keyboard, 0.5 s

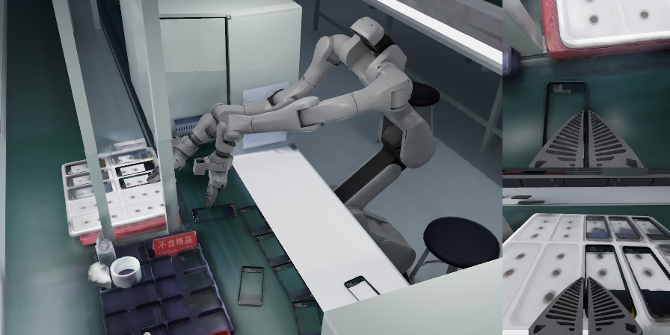R -413 1218 1689, -74 61 -28, -35 0 93, 4. L -170 1253 1569, -26 96 -5, -23 -1 97, 5. Camera 1273, 0 56 83, 100 0 0

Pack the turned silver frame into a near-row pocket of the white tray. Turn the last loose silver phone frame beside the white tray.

R> a1 r3 L> d5 f4 s1 z8
